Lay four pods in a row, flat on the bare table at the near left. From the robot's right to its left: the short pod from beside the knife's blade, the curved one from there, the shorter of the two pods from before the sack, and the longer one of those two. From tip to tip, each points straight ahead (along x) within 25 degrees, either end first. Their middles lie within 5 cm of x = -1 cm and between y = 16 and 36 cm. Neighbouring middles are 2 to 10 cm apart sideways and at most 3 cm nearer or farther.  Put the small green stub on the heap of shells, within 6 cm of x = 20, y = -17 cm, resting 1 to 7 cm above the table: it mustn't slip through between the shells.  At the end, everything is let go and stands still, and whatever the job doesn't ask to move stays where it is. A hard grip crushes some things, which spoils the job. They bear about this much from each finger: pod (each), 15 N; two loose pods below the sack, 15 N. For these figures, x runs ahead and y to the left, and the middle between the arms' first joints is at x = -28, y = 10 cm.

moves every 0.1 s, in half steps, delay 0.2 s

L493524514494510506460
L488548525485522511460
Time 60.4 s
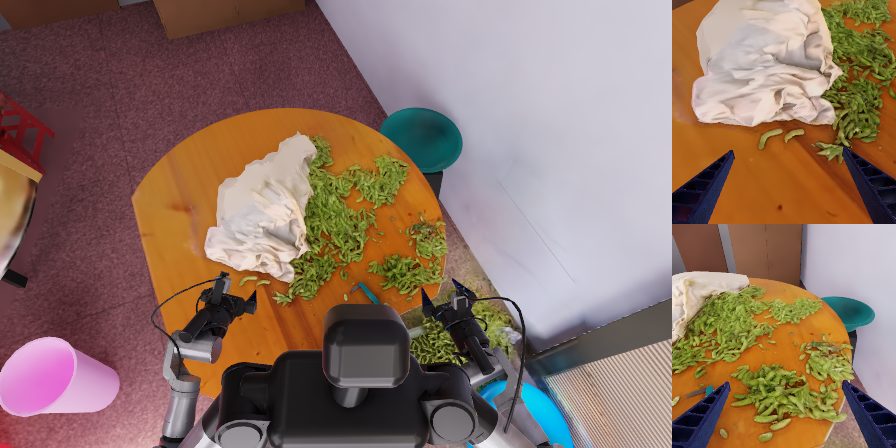C561 R586796359472525593596499529104e618751233 L430801357521557579597499475103e410773242

L484560533481526513460
L481562535481526513460
L486542523487518507462
L486542523487518507478
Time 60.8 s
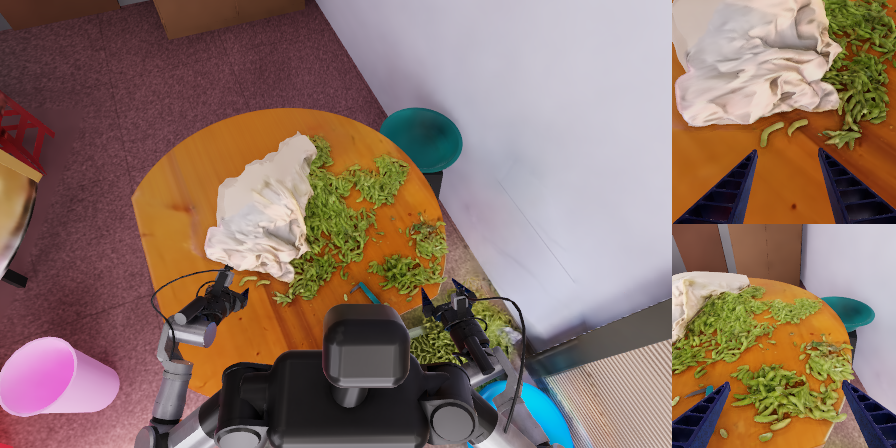C561 R586796359472525593596499529104e618751233 L428812363529568567591503458043e403771252

L486556529483524511493
L486540523487516509500
L488540521487516509500
L486554527483524511500
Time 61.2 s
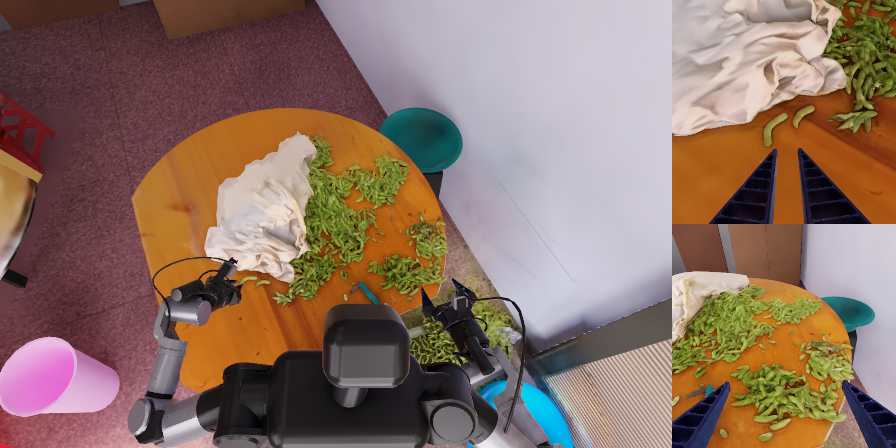C561 R586796359472525593596499529104e618751233 L425820368533575557584504446022e398768265

L486540523487518509500
L488538523487516507500
L490544523485518509500
L486540523487516509500
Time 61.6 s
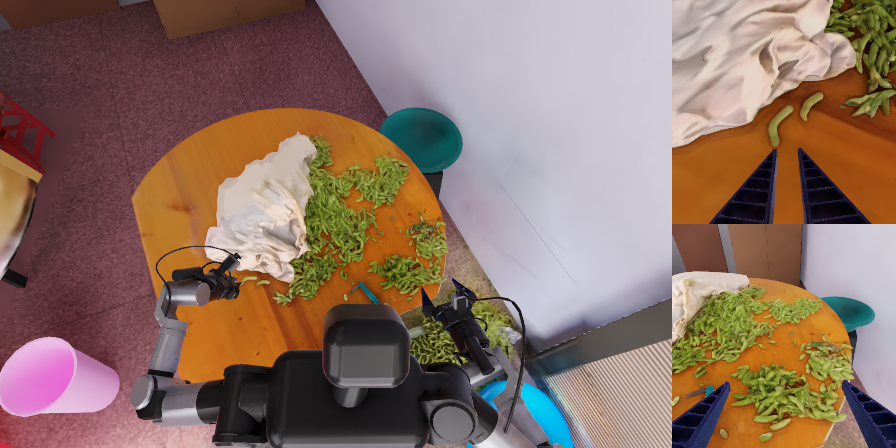C561 R586796359472525593596499529104e618751233 L423828372535582545576504435022e398767276

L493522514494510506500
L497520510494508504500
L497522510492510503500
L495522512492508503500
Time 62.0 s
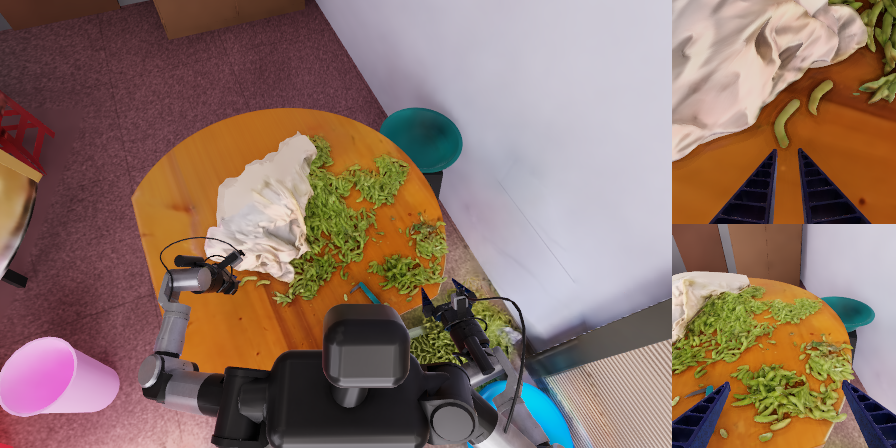C561 R586796359472525593596499529104e618751233 L421835376534587535568503426022e400766288

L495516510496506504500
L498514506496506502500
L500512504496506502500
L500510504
